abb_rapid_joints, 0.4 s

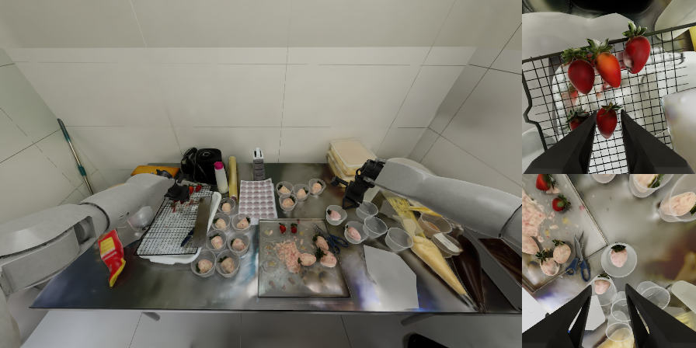R joints -73 -52 90 76 -28 -47 53, 675 -315 170, 9 15 -98, 86 -51 0, 51. L joints 69 46 -94 -47 79 45 13, 768 469 90, 34 -7 -94, -18 -98 1, 36. Torso joints -176. Base. Camera 151 61 780, 77 1 -64, 1 -100 0
T_ROB_R: MoveAbsJ [-73.1,-52.3,90.4,76.5,-27.7,-47.5,53.2], vmax, fine, tool0;
T_ROB_R: g_MoveTo 51.3;
T_ROB_L: MoveAbsJ [69.0,46.1,-93.6,-47.1,79.1,45.1,12.7], vmax, fine, tool0;
T_ROB_L: g_MoveTo 36.3;
Set_torso [-176.2];
Set_base [0.0,0.0,0.0];

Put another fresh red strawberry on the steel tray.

T_ROB_R: g_MoveTo 52.1;
T_ROB_L: MoveAbsJ [69.0,46.0,-93.6,-46.8,79.1,45.1,13.1], vmax, fine, tool0;
T_ROB_L: g_MoveTo 26.8;
Set_base [-0.1,0.1,0.0];
